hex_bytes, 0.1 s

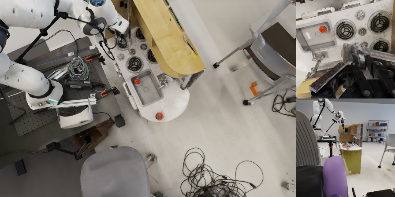R -147 1014 561, 14 99 5, -24 -1 97, 25. Camera 1375, 0 98 20, 100 0 0

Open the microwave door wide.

7FF7F77FF800800800910
